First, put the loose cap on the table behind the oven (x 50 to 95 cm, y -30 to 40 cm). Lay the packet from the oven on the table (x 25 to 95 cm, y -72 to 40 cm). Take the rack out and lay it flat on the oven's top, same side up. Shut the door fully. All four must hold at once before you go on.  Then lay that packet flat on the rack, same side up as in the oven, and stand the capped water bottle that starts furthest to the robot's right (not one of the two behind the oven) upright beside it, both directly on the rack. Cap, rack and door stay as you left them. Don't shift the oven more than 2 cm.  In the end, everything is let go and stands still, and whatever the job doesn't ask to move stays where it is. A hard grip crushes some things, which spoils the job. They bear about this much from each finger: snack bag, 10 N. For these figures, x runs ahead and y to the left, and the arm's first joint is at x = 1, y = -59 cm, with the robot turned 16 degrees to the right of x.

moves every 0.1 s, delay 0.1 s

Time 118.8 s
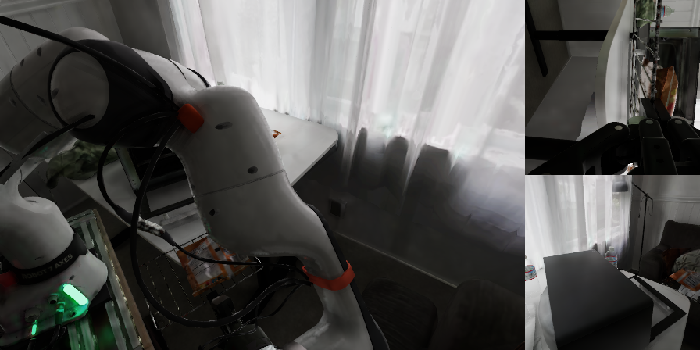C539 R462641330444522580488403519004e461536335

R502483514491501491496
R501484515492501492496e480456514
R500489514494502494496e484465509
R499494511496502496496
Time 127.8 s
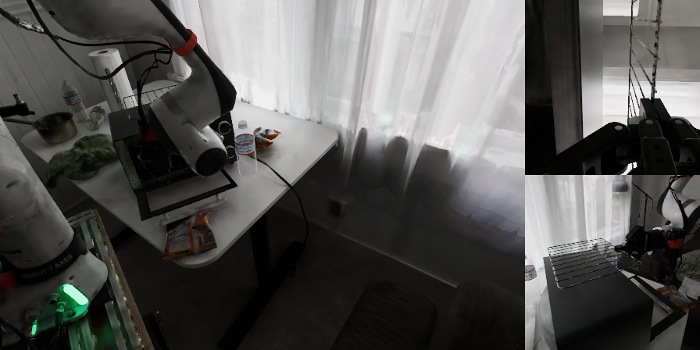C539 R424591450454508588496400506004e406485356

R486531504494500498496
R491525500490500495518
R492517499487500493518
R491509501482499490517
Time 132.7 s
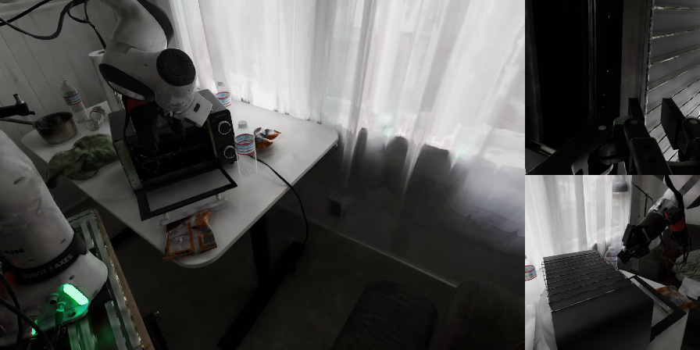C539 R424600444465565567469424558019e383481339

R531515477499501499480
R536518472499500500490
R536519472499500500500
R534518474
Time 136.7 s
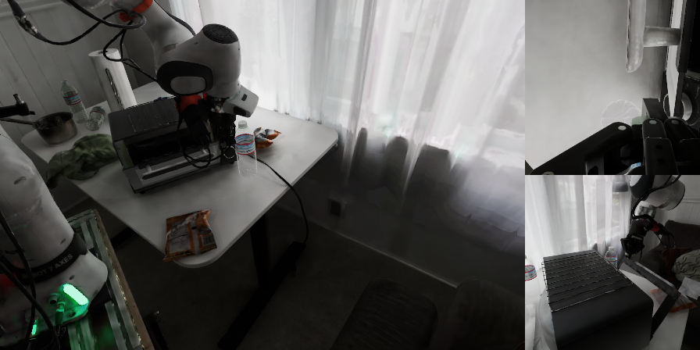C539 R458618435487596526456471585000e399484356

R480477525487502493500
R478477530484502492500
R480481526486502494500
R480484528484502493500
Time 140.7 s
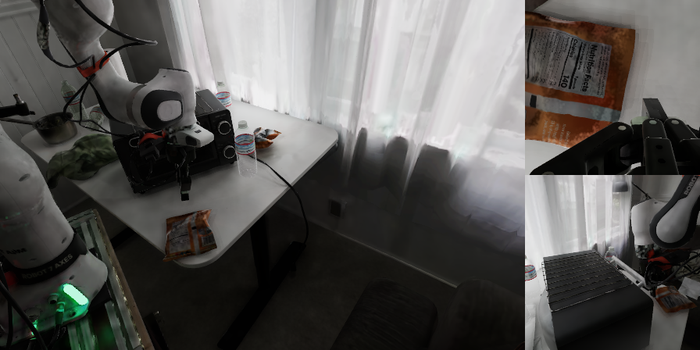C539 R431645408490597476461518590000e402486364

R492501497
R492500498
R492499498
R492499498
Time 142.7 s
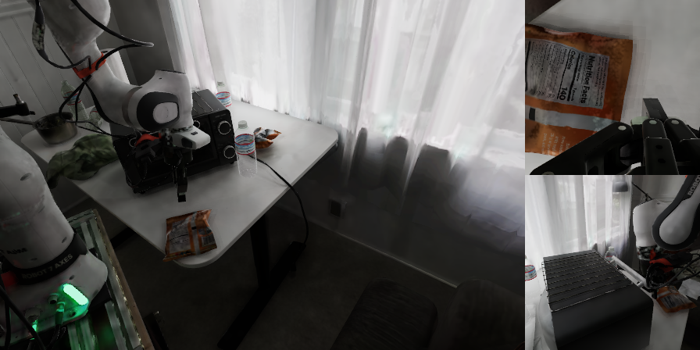C539 R429645407490597477464518591000e402486364

R503525505511505500500
R505532504512505500500
R505530500509504500500
R506526498506502500500
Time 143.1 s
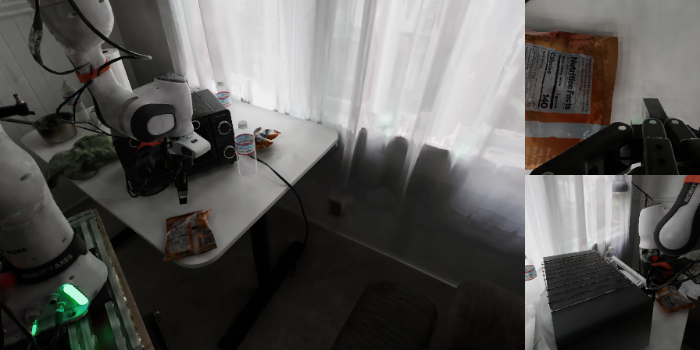C539 R429651409489599489469507595000e404487366

R505518496503500500500
R505511495
R505506492
R505504489
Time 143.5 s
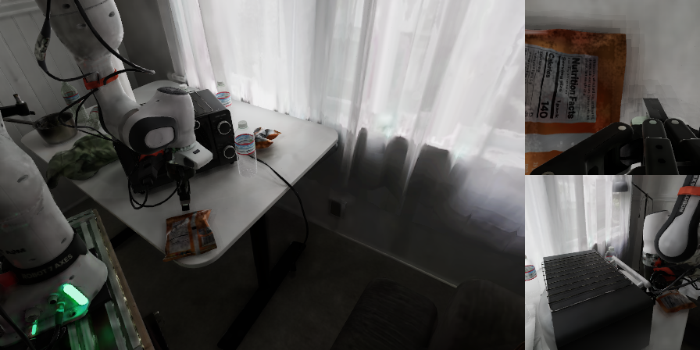C539 R430654407489599490470506595000e407489369

R502503484502493500500
R499503481502487500500
R497502478502482500500
R496500476501480500500
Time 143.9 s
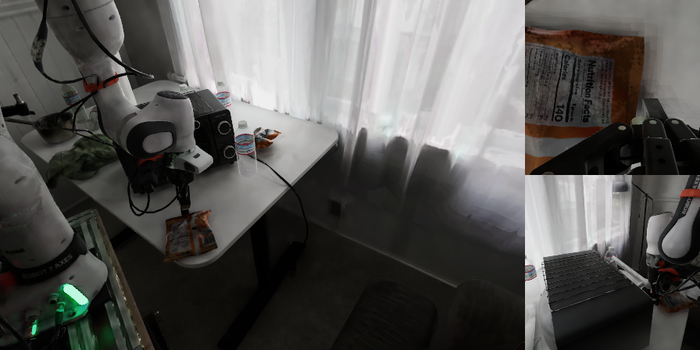C539 R429655402488599490462505592000e407489368

R498498475500479500500
R500497475500478501500
R502497482500484501500
R503497483500485501500
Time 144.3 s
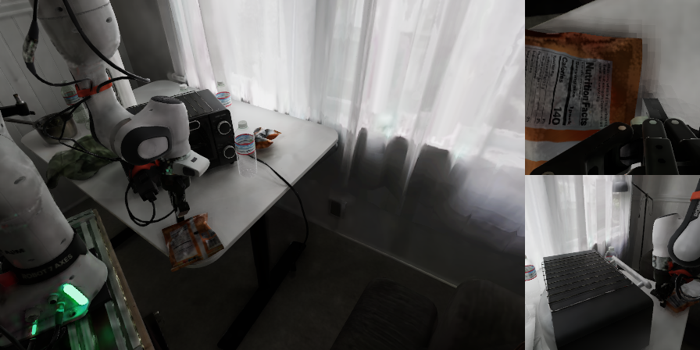C539 R427655396489599487446505584000e407488366

R504497484500486501500
R504497484499487502500
R504497485499489502500
R506497487499492501500
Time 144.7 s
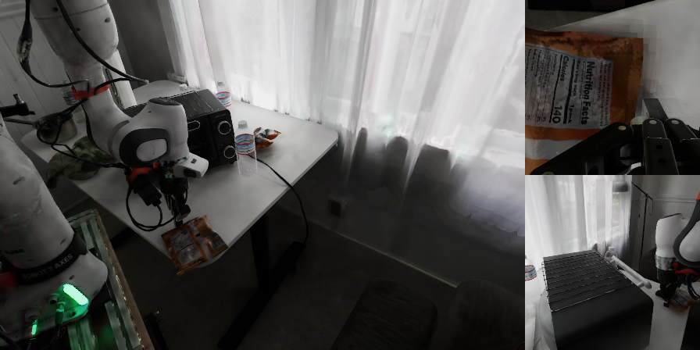C539 R427655392489598485437504577000e407488365

R508497488499495500500
R509498488500496500500
R510498488500497500500
R508498490
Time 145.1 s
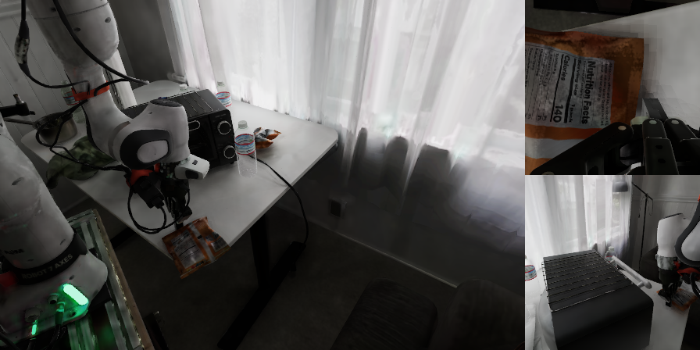C539 R429655390489598485435504576000e407487364

R507498492
R505498495
R504497496
R504497496
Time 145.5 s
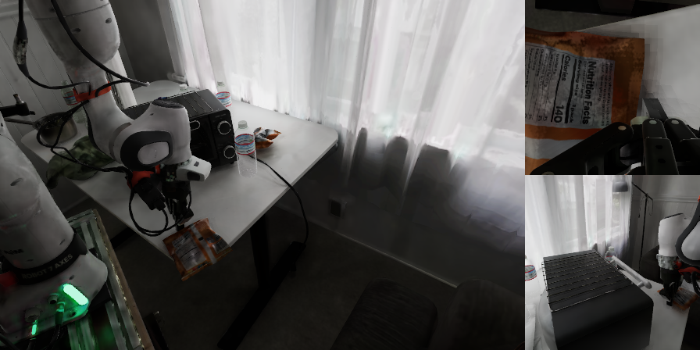C539 R429655389489598485435504576000e407487364

R504497496
R503498497
R502498498
hold
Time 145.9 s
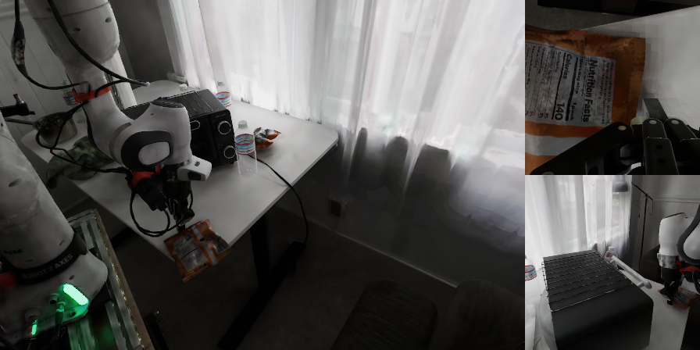C539 R430655388490598485433504575000e407487363

hold
hold
hold
hold
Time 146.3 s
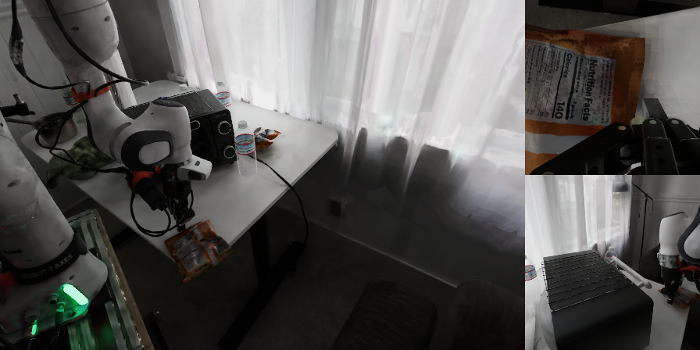C539 R430654388489598485433504574000e407487362

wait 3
R504501495
R508501491
R508501490
R509501488
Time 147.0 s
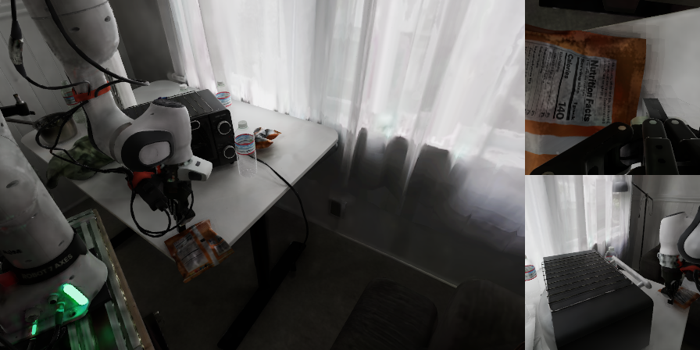C539 R431654386489598485433504575000e407487362

R509501488
R508501489
R507501491
R507501491
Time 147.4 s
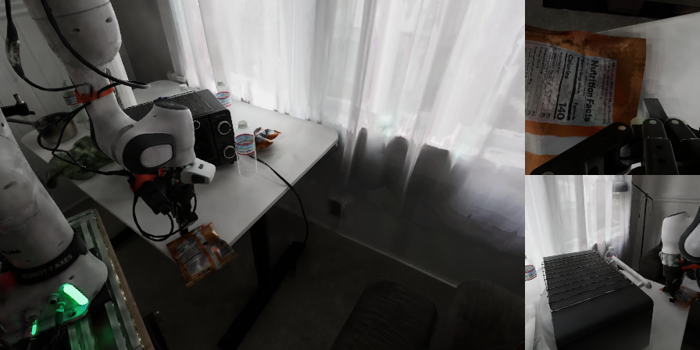C539 R433654384489598485434504575000e408487361

R507501491
R508501490
R507501491
R505501494
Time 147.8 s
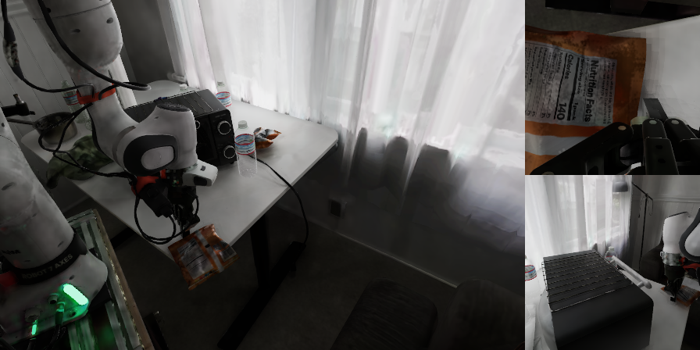C539 R435654382489598485434504575000e409487360

R503501496
R502500497
R502500498
R502500498
R502500498
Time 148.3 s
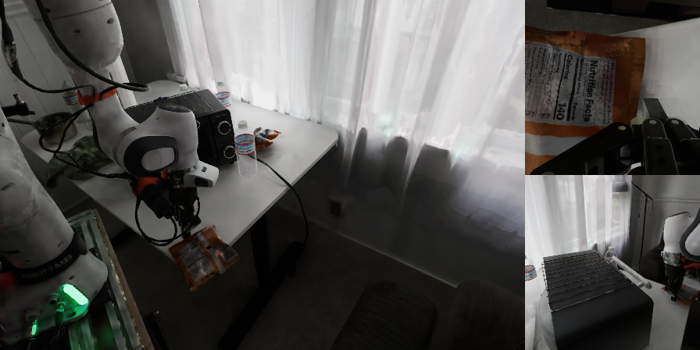C539 R435654381489598484433504575000e409487360

hold
hold
hold
R499500502
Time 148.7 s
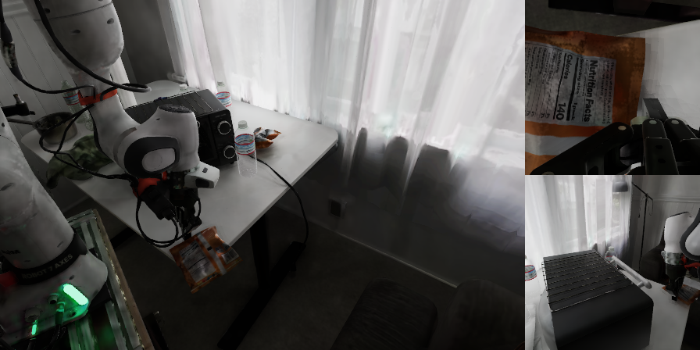C539 R436654380489598484433504574000e409487360

R499500502
R499500502
hold
hold
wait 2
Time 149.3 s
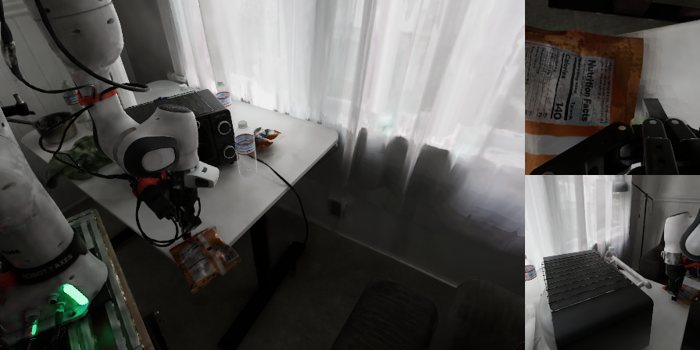C539 R436654381489598484433504574000e409487360

hold
R498497505
R495493510
R500485514502501502500
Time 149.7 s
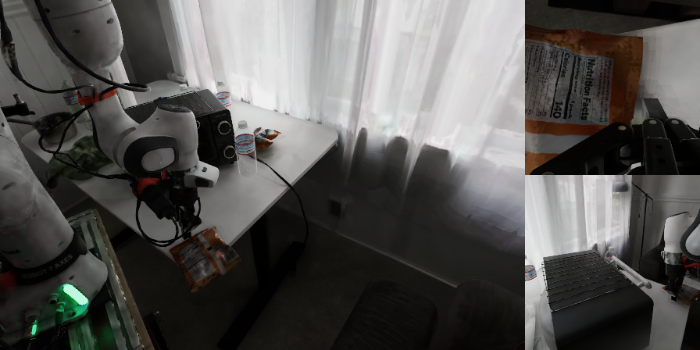C539 R436654381490598485432504573000e408486359

R505477516504503503500
R511471516506503505500
R516467516507503505500
R523462514512503508540
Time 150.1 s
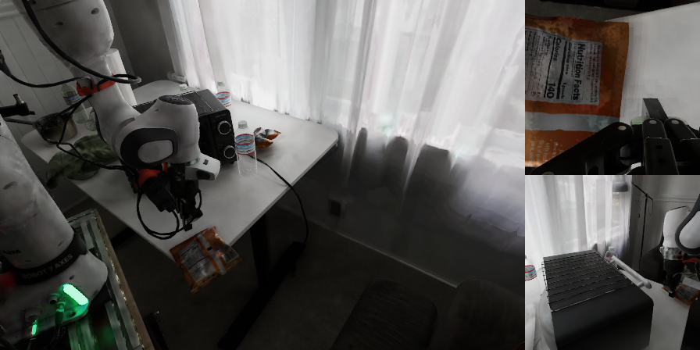C539 R438648386488599490434499575000e403484355

R529459510516504510540
R531465499520506512540
R532473490522506512540
R529483482523506513540
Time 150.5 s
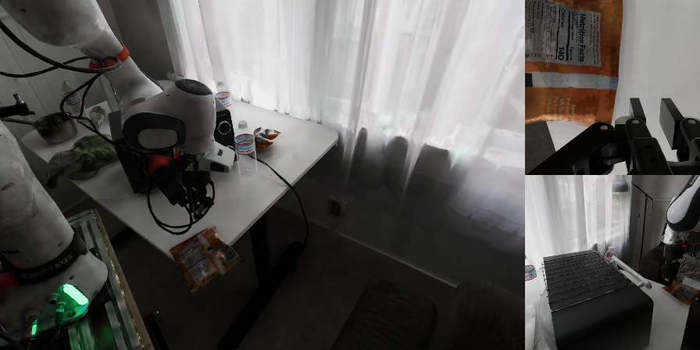C539 R445638387479597508439481577029e398483348

R527489479524506513531
R527493479524506513522
R529496479524506513513
R531499478523506513500
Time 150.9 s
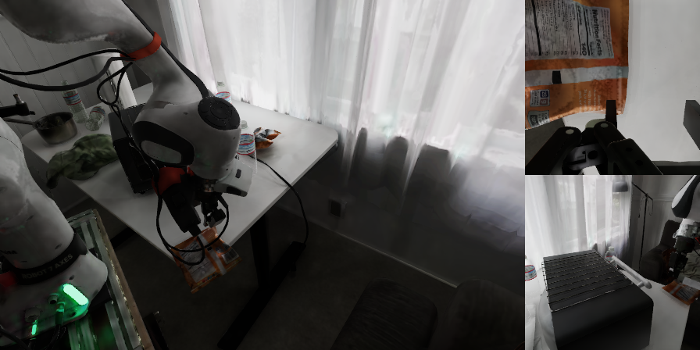C539 R451633379469589533448455573060e401483344

R533501477523506513500
R535503476523506512500
R536504475523506512500
R534506474523506513500
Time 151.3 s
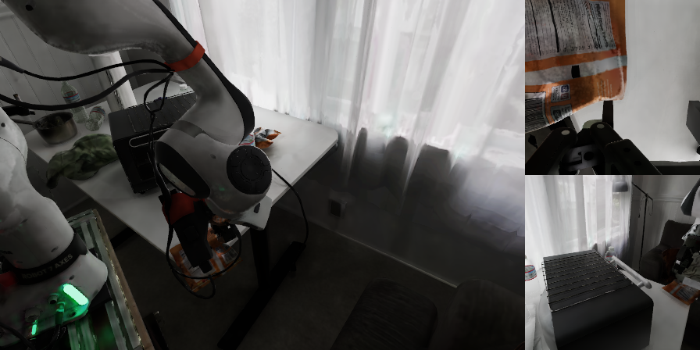C539 R457630372462575554459434563060e413487345

R533508473523505513500
R529511472523505513500
R526514470524504514500
R520518468524503514500
